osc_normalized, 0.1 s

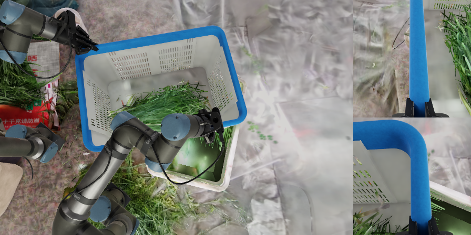R 611 -494 698, 44 -32 -84, -65 -76 -5, 14. L 580 117 701, 43 -43 -79, -66 -75 6, 14. Camera 398 -472 1537, 17 14 -98, 61 -79 0

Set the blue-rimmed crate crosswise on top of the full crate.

[-0.018, -0.037, 0.000, 0.001, 0.000, -0.019, 0.99, 0.027, -0.034, -0.002, -0.001, 0.003, -0.017, 1.00]
